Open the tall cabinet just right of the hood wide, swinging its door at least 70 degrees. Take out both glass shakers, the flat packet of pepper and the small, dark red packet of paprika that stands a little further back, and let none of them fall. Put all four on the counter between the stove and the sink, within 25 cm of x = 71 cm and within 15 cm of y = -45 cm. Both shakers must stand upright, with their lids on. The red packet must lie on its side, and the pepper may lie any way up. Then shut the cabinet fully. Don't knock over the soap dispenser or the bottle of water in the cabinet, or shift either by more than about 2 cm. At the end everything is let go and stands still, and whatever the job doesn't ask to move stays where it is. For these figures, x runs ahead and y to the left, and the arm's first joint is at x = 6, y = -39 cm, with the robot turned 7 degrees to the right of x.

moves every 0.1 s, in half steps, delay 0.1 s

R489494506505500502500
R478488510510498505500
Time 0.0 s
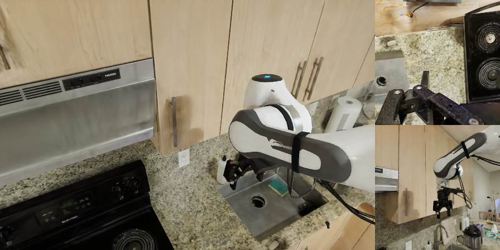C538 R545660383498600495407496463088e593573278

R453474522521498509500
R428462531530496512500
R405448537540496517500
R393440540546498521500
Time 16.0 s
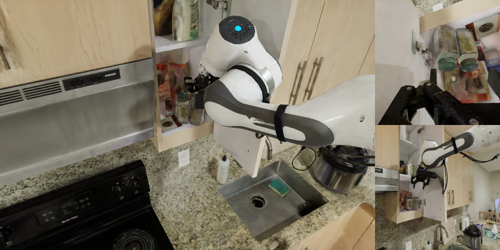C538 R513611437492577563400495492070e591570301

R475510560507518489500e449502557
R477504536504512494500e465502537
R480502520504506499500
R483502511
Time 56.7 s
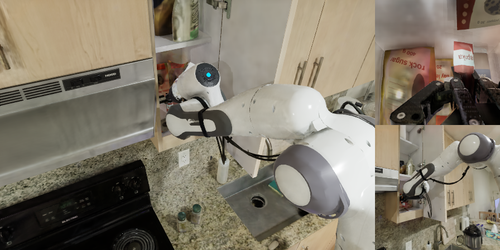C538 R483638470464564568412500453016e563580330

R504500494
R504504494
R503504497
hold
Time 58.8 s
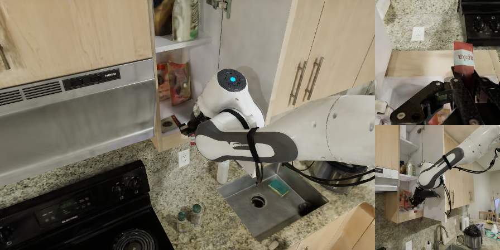C538 R505649428476585548411501453016e586570304

R520654433459496481490
R515670449456496480490
R509684467453496477490
R506696481453496477490
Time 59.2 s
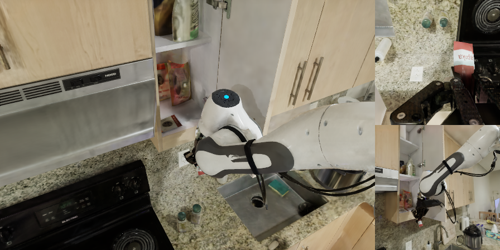C538 R511672415485595528412501453016e584571306

R502702489452494475490
R500704496454494474490
R499706503457494476490
R500708504459492477490
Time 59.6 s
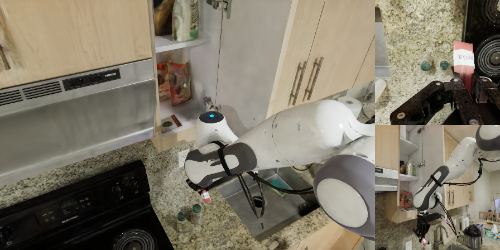C538 R516701408498600504413501451016e570575319

R503710508459492477490
R505714507460490479490
R505716507461490480490
R504720505461492482490
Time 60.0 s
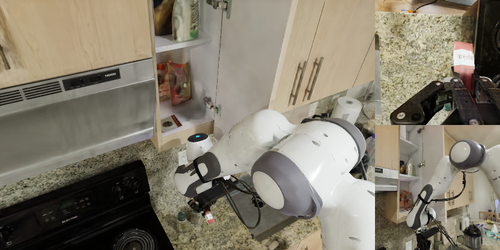C538 R520731404512598485415503447016e553587336

R500724500462492484490
R499726496464492483490
R495730491467492487490
R491732488468494488490
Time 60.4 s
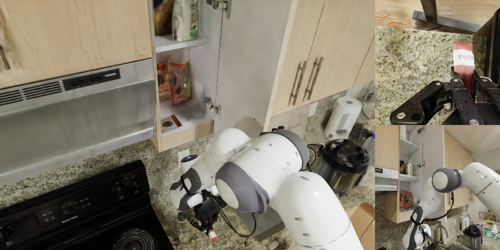C538 R525764401527591468418504443016e540612352

R489724487473494491490
R489716487476494492490
R486692492482496496490
R484670497485498499490
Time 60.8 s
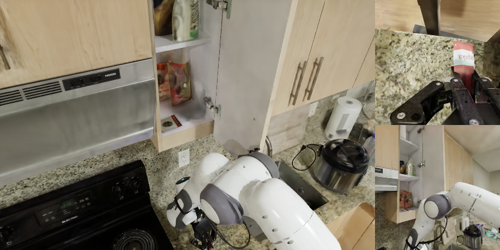C538 R527789397534585460420504440016e534635360

R482636504490500502490
R482608509492502503490
R480582510495502504490
R479566508496504506490
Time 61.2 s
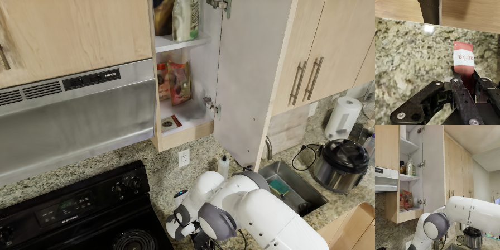C538 R527806396537583458422503438016e533654362

R482558503496504506490
R483554500496506506490
R486544497495506504490
R486536497495506504490
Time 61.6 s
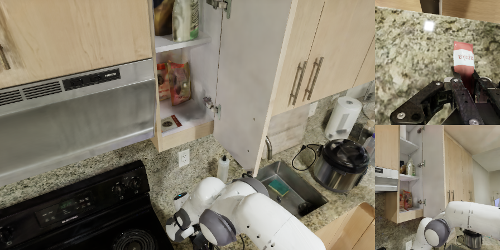C538 R527812397537583458422503437016e534660362

R487528494495506504490
R487524494496506506490
R487522494496506506490
R486522492496506506490
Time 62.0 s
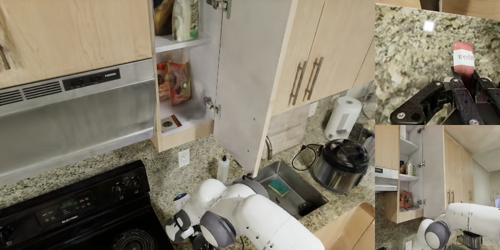C538 R526813398537583458422503438016e535663362

R492520495497504503490
R495514498
R497508499
R496502500
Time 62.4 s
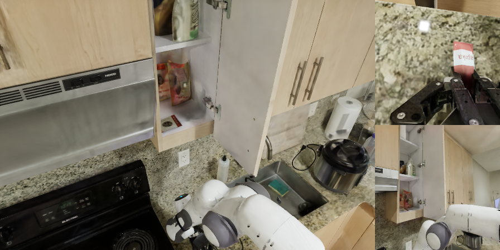C538 R526816397534583455421500439016e537665363

hold
R497496499
R502496499
R504496499
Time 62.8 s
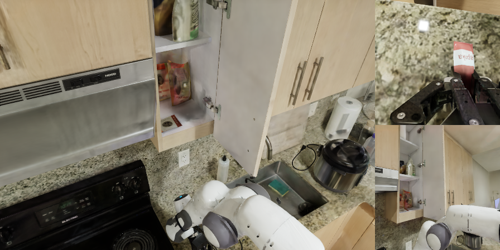C538 R525816397534583455421500439016e537666363

R504496499
R504496499
R503496497
R501496497
R503496497
R503496497500500500534
R504496499500500500534
R502496499500500500533
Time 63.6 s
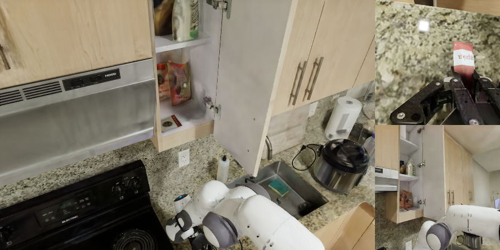C538 R525816397534583455421500439021e537666363

R501496502500500500524
R501496502500500500515
R501496502500500500506
hold
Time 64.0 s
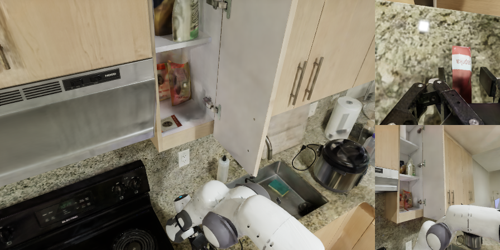C538 R525816397534583455421500439050e537666363

hold
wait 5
R500484500
R500468500
R498432501501498502500
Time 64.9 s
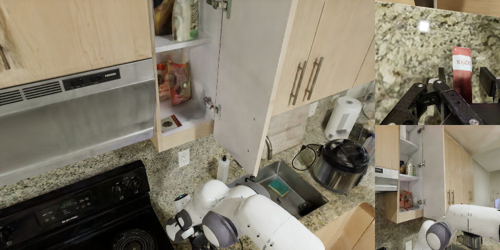C538 R525815397534583455421500439050e537664363

R496402501501496502500
R489378506505486507500
R485366510506476511500
R479358512510462515500
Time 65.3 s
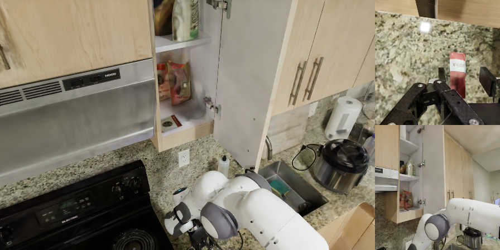C538 R524803398535583457422500438050e535653363

R477356513512454521500
R475352513513450523500
R475348513513448525500
R474346516513446525500
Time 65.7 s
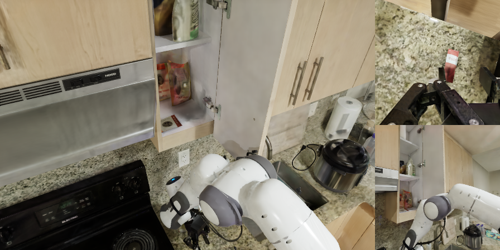C538 R519783402536588468436498423050e534632359

R472346517513446525500
R472346517513446525500
R469346520514444527500
R467348521514444527500
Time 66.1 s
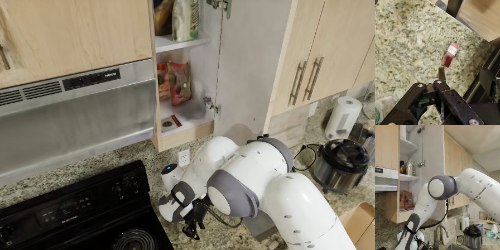C538 R515761406533593483458498409050e538611351

R465348521514444527500
R463344522515444529500
R460340524515444529500
R457328529517446530500
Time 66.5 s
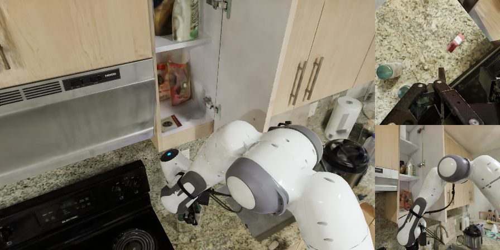C538 R510738409525597497483501401050e546595342

R457318533520448531500
R459306539523452534489
R460296542527454537489
R461290544527460539481
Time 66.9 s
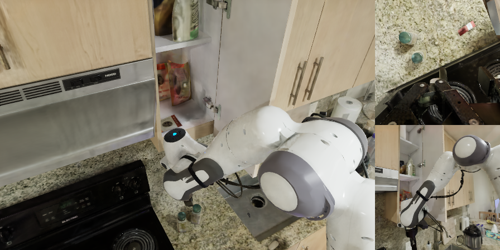C538 R503712414511599510506509401043e558582331

R459288545528466541489
R459288545528472541480
R458288548528474541489
R457294552528476541480
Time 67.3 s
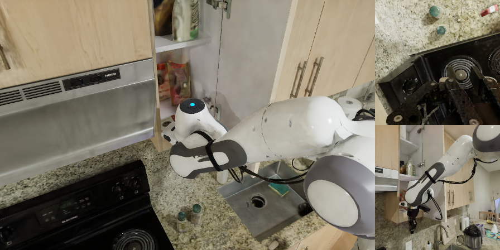C538 R498681420490597522518523404022e570574318

R456296559528476541489
R454326583526474535484
R453354603524472530493
R449400626520468520495
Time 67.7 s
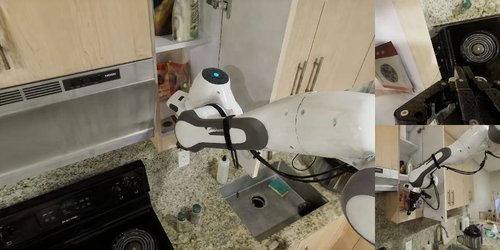C538 R494653426470590530522538410003e577571310

R443434640518466515500
R438466649516466509500
R436486654512468504500
R443494634510472503500
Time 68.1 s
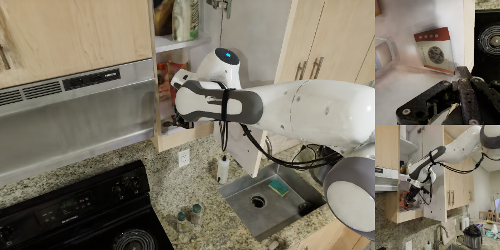C538 R489643440458585532531546417000e574573316

R451494616507478502500
R463492584507484502500
R471488560505488502500
R477486541505492502500
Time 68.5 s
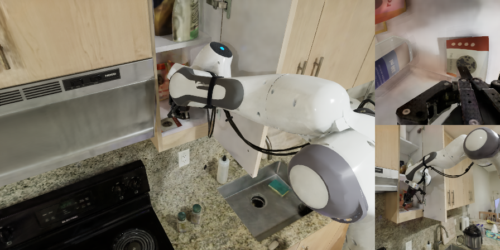C538 R485644453455584530539548421000e567577327

R482486532503494503500
R487488528503496503500
R486490526503496503500
R490492525
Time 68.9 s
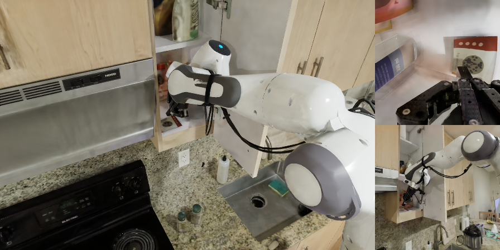C538 R484643454454584529539549422000e566578328

R491494521
R493496511
R495496504
R497496499
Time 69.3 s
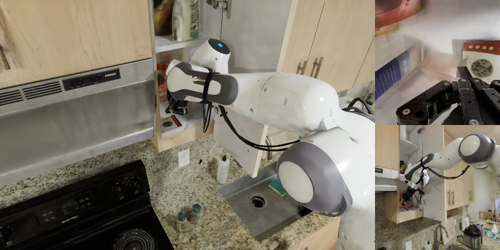C538 R483643457453583530540550423000e565579331

R499496496
R500498496
R502500495
R502500495
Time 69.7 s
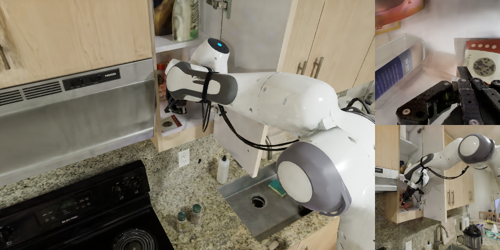C538 R482642457453583530540550423000e564580331

R502500495
R502500495
R502500495
R502500495
R503500497
R497506510
R489510523
R483522536
R477532547
R478544544
R480550537
R485550529
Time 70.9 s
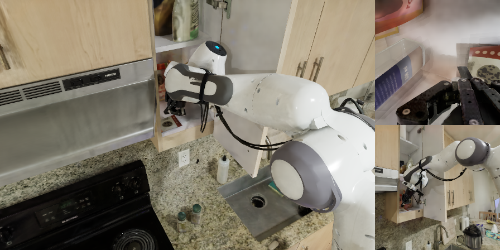C538 R481647460453584529540549422000e562582334

R486544526
R494526517
R500514506
R506506493
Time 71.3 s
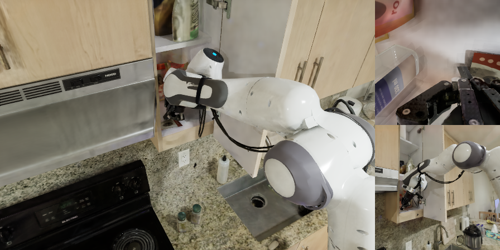C538 R480653461454584527540548422000e561583336

R511502483
R516500475
R519498470
R520498467
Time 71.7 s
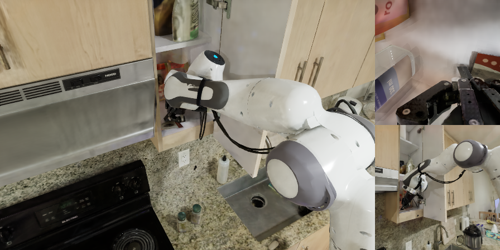C538 R481654459454584528540548422000e562582335

R520498467
R513486478
R508472488
R503456497504500499500
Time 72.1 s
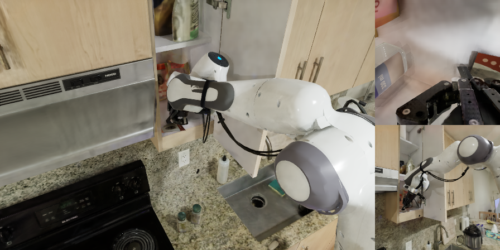C538 R483653455453584528540548422000e564580332

R501446497
R505456490493500494521
R509468484488500490521
R516486475479502484540
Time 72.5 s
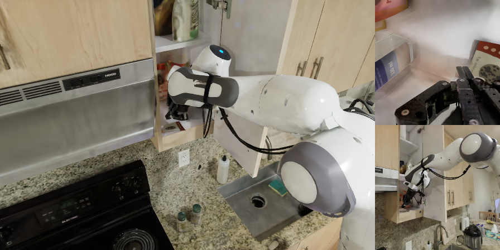C538 R483647453453584526541548422008e565579330

R522498468473502480540
R524502468472504481540
R522504473473504480540
R518504485479506482540
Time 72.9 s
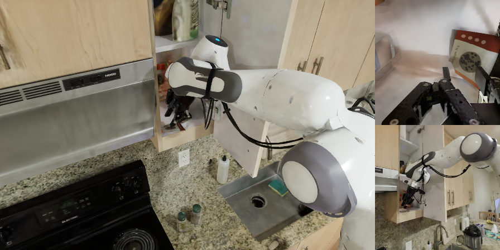C538 R485646446458590513545533417044e566579330

R514506497484506485539
R508508510491504488530
R504508518497504491521
R504508522499504492512
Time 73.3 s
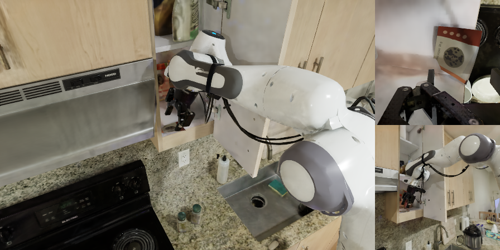C538 R487645442463593505546523415080e565579331

R504506522502504493500
R504504522502504493500
R506504521502506493500
R503504518502504495500
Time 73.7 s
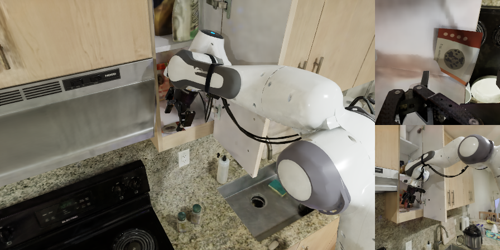C538 R487646443464593505546522414087e565580332

R500504511
R498502505
hold
hold
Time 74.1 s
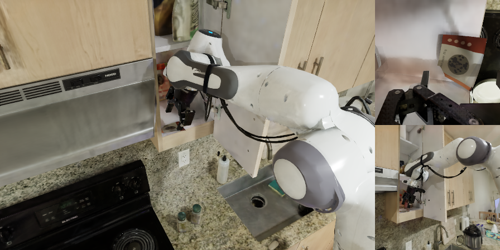C538 R487646445466594506546522414087e564581333

hold
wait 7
R500514500500504500500
R497530503500508500500
R496544506500510500500
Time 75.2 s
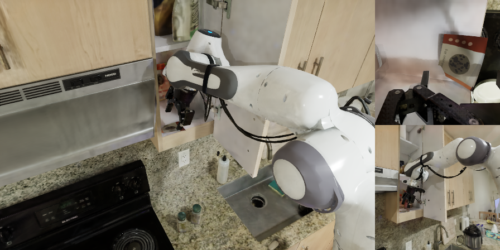C538 R487647445466594506545522413087e563581333

R495556510501510502500
R494558513503508501500
R496556512503506501500
R495550508
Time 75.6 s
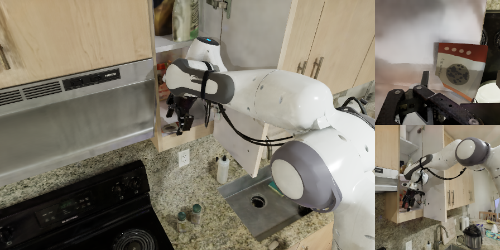C538 R488653445467594506542520412087e563581334

R494546507
R494532507
R494520507
R496506501504500505492
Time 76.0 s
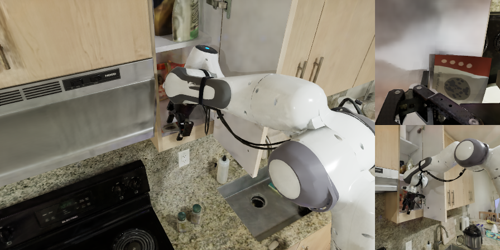C538 R488659445468595506542520411087e562582334

R497496499504500505491
R502492493504500505485
R504490488504500505491
R507490485504500505485
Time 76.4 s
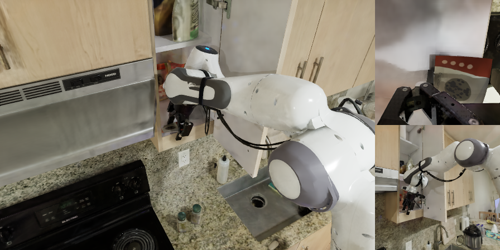C538 R488659445468594507541521411073e562582334

R511492479501500504492
R510492481501500504488
R508494482501500504495
R507496485
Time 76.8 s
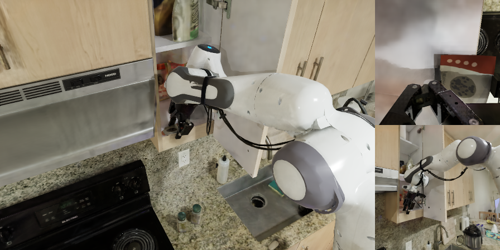C538 R489657444467594507541521411058e563581333

R504498488
R503498490503500503460
R502498493503500503460
R502498493503500503460
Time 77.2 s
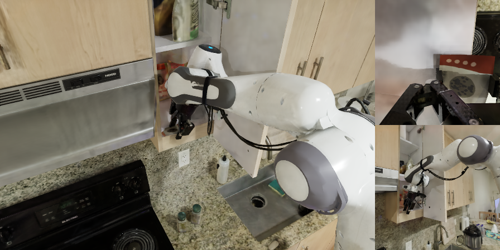C538 R489657443467594507541521411056e564580332

R500498496
R500498496
R499498496
hold
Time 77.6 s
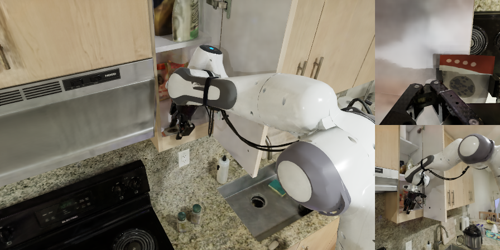C538 R490657443467594508541522411056e564580331

hold
hold
R499492498
R500484496
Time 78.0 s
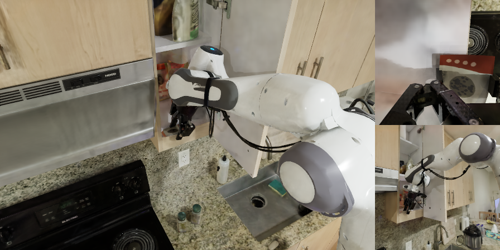C538 R490657442466594508540522411056e565579330

R504470492
R508458486
R509458484
R510464481
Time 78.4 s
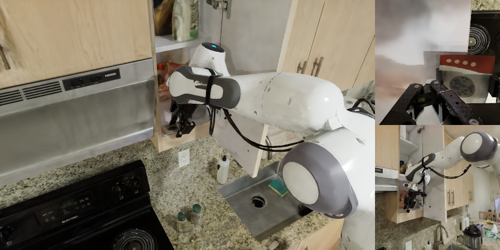C538 R490653442465593510540524412056e566578329

R509478484495500498490
R508492486494500496490
R508500488494500496490
R507504491494500496490
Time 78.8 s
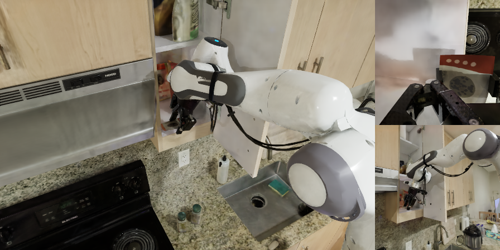C538 R490649441464593510540525412056e567577327

R507504491494500496490
R506502493494500496490
R505500496
R504498500
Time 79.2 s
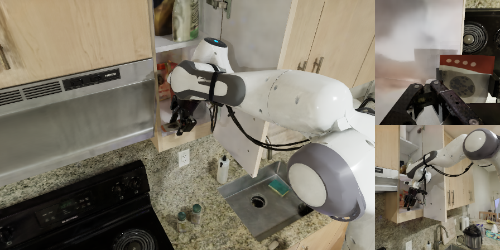C538 R490650439465593508541523412056e567577327

R503496503
R502494506
R500496504
R498498505
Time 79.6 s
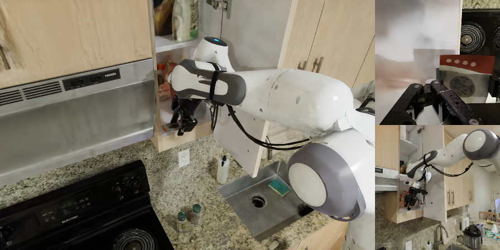C538 R491649439466594507541522412056e567577327

R497502503
R497504503
R497504503
R497504503
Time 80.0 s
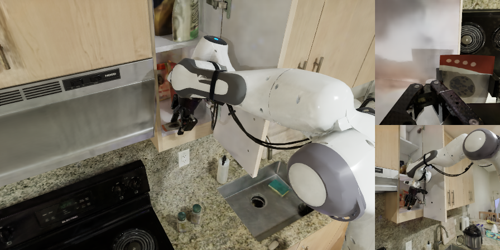C538 R491649439466594508541522411056e567577327

R502502489
R507498474
R519502442501500497490
R531506410500498496490
R542534388502496493490
R547562378503492490490
